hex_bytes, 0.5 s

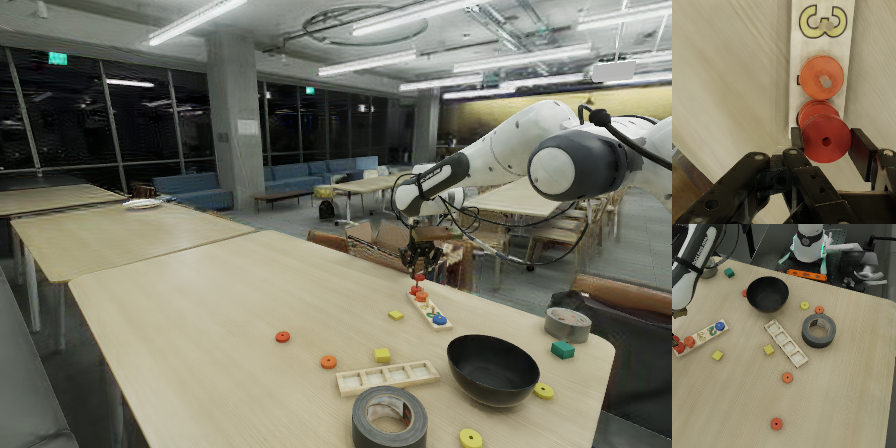R 256 429 950, 0 100 0, -99 0 -14, 36. Camera 508, 0 26 96, 100 1 0

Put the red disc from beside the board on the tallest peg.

7DC80A8407FE7DD801C23
